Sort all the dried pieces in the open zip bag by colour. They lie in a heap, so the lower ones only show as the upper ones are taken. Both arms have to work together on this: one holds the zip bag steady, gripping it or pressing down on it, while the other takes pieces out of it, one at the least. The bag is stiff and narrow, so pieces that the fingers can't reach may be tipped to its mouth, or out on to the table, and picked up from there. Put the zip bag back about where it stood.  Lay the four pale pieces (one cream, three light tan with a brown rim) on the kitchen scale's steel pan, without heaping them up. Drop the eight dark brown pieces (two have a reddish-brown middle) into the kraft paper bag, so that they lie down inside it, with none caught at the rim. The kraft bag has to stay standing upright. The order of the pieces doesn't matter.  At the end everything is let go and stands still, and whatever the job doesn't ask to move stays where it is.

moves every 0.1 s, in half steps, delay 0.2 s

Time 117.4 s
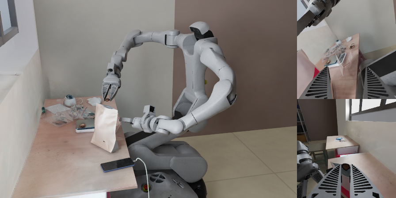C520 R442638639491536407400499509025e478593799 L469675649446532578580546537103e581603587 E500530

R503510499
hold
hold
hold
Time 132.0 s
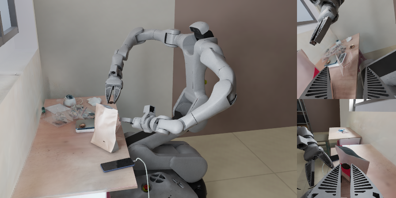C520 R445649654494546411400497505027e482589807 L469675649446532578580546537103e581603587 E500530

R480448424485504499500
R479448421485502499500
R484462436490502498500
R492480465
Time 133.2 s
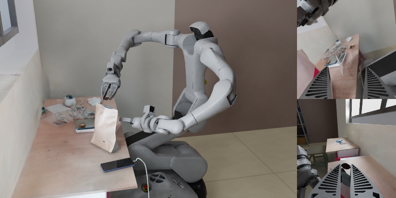C520 R442636635492534406400500509027e475591796 L469675649446532578580546537103e581603587 E500530

hold
R500500500500500500514
R500500500500500500509
R500500500500500500505
hold
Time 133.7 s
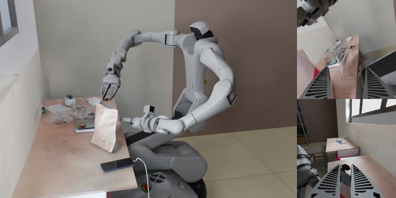C520 R442637635492535407400500509033e475591796 L469675649446532578580546537103e581603587 E500530

hold
hold
hold
hold
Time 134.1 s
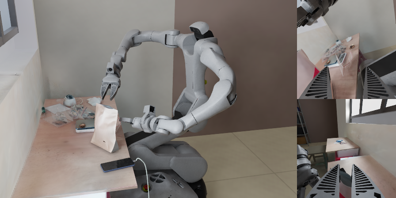C520 R442637635492535407400500509036e475591796 L469675649446532578580546537103e581603587 E500530

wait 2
R498500527502500501500
R496502554504502500500
R496508571508504497500
R497512574510506495500
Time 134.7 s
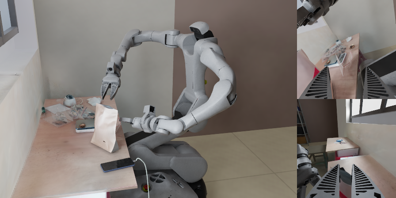C520 R442637638492535407400499509036e477591798 L469675649446532578580546537103e581603587 E500530

R495514573513506494500
R498520572516506493500
R496526571516508493500
R499528570516508493500
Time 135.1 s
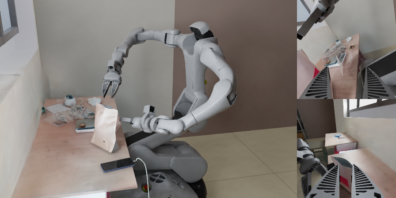C520 R441640653489543410401501512036e483588807 L469675649446532578580546537103e581603587 E500530

R499530568516508493500
R499530568516508493500
R499530568516508491500
R500530566516508491500
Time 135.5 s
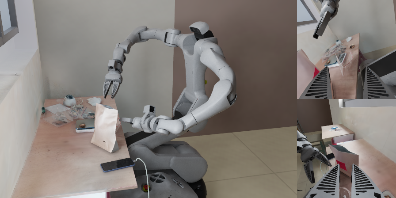C520 R440646667487554417402503518036e488587813 L469675649446532578580546537103e581603587 E500530

R500532566516508491500
R500532566516508491500
R500532566518508492500
R501534565518508492500
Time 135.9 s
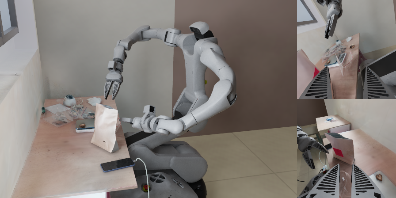C520 R440653680485564425403505524036e493587817 L469675649446532578580546537103e581603587 E500530

R498534566518508492500
R496536565519510490500
R495538564519510490500
R493538564520510493500
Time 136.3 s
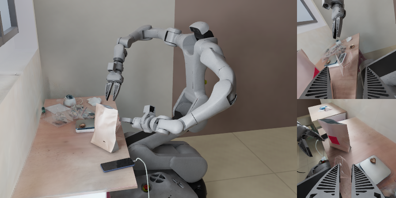C520 R439660694485574435405507530036e495586819 L469675649446532578580546537103e581603587 E500530

R495538564520510493500
R495538564521508491500
R495538562519508490500
R495538562519510490500
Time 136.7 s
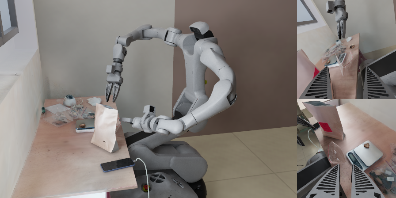C520 R437668707484583447408507538036e494585818 L469675649446532578580546537103e581603587 E500530

R495538562521510491500
R495538562521508491500
R496538561521508491500
R495540562521510491500
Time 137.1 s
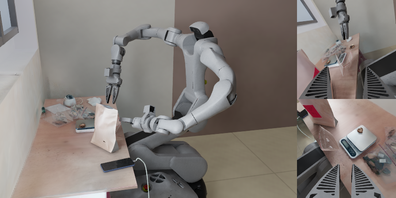C520 R436675721487591460411506545036e492584817 L469675649446532578580546537103e581603587 E500530

R497540563521508491500
R499542564521508491500
R497542563521510491500
R499540558518508492500
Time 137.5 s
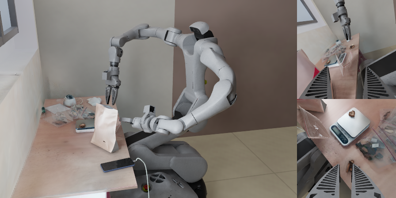C520 R434683734489596474414504551036e489583814 L469675649446532578580546537103e581603587 E500530

R503526537513504494500
R503522531510504495500
R502522529511504494500
R504522529509504493500e486482486
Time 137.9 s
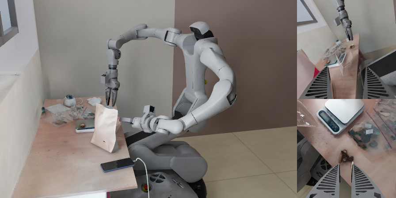C520 R433688744492599485417501555036e486583811 L469675649446532578580546537103e581603587 E500530

R504518523507504494500e489478489
R489500506502504501500
R490500503502502501500
R497508507503502499500
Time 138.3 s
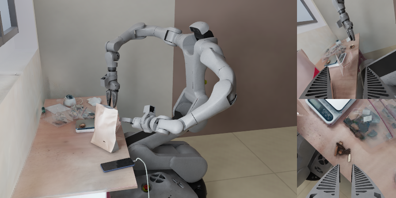C520 R434693750496600492419501558036e484581809 L469675649446532578580546537103e581603587 E500530

R499508508503502497500
R503510510505502498500e491480490
R506512511e491476490
R488496498
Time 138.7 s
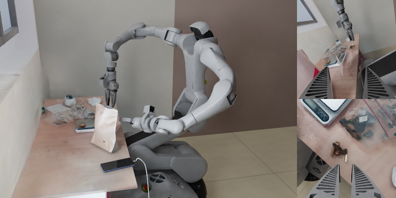C520 R433694753496600495419500559036e483580808 L469675649446532578580546537103e581603587 E500530

R490492492
R496498494
R500500496
R500500496
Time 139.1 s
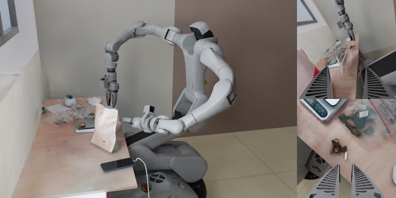C520 R433694754496600496420499559036e483577808 L469675649446532578580546537103e581603587 E500530

R500502496
hold
hold
hold
hold
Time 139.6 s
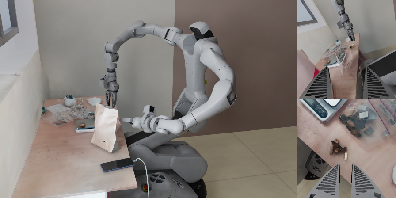C520 R432695753496600496419499559036e482577807 L469675649446532578580546537103e581603587 E500530

R491510486498500499488
R483518476497500501488
R484522475497500503495
R488514480
R492514486
R494516489
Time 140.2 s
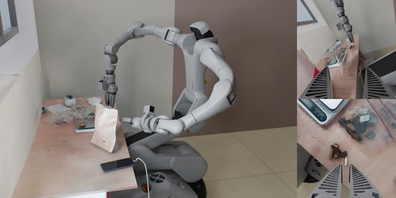C520 R430698750495600494420499560023e481578805 L469675649446532578580546537103e581603587 E500530

R495516492
R494514493
R494510493
R496510494e498494495
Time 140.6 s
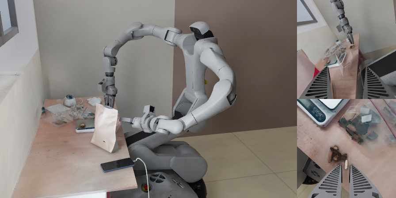C520 R429701749495600494420499560023e480579804 L469675649446532578580546537103e581603587 E500530

R498512495e497494497
R499508497
R499502497
hold
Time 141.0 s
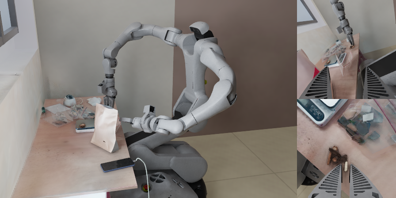C520 R429703748495600494420499560023e479579803 L469675649446532578580546537103e581603587 E500530

hold
hold
R500502500500500500484
R500502500500500500484
R500500500500500500494
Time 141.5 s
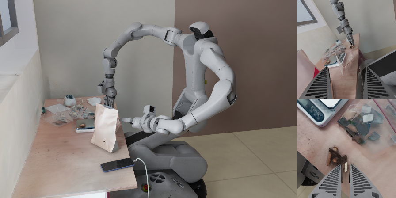C520 R429703748495600494420499560018e479579803 L469675649446532578580546537103e581603587 E500530

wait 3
R500500500500500500507
R500500500
R500500500
hold
R500472500497500501500
R497444501
R482416485496500505500
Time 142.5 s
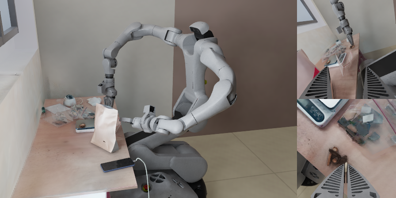C520 R429703748494600493420499560006e479578803 L469675649446532578580546537103e581603587 E500530

R469404464493500506500
R457432445491500507500
R455468440493500506500
R455490433494500504500
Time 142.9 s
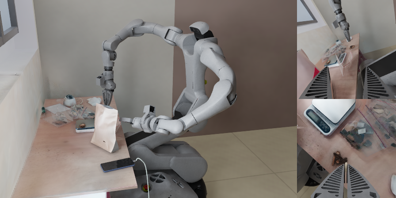C520 R425689744492599490420500560006e480574804 L469675649446532578580546537103e581603587 E500530

R473496453
R473498453497498503500
R465498441494498504500
R458498430494498504500
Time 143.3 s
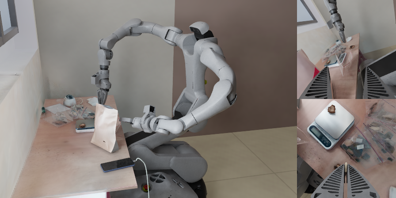C520 R418686734490599487420499560006e475573797 L469675649446532578580546537103e581603587 E500530

R475500454
R474500451495500502500
R465498441494500504500
R458498430494500504500
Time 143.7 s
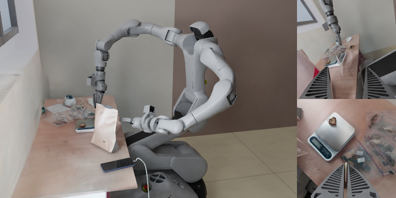C520 R411686724487598484420499560006e472573789 L469675649446532578580546537103e581603587 E500530

R474500451
R474500451495498502500
R465500440494498504500
R459500435494500504500
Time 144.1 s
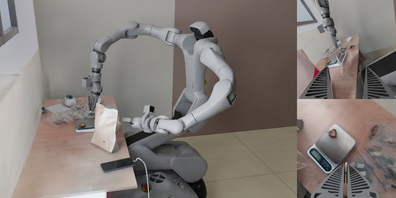C520 R405686714485597481420499560006e469575781 L469675649446532578580546537103e581603587 E500530

R475502454
R479512464497498503500
R481518467
R482518468
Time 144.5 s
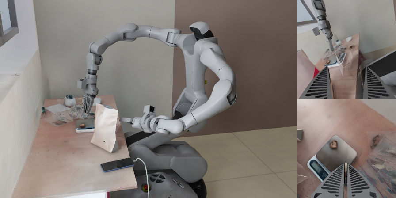C520 R399687705484596478420500560006e467578773 L469675649446532578580546537103e581603587 E500530

R487512473
R490512481e499522485
R493514484e499522491
R500520494
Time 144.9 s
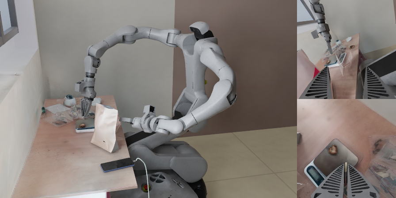C520 R395690700483596477420500560006e466581768 L469675649446532578580546537103e581603587 E500530

R500516496
R497510492
R495510490
R495510490
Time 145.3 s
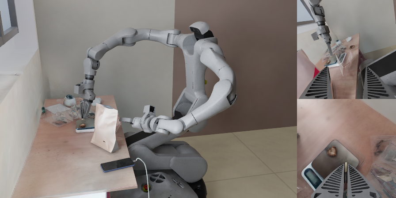C520 R395693699483596478420500560006e466584766 L469675649446532578580546537103e581603587 E500530

R497506492
R498502495
R498498495
R498498495
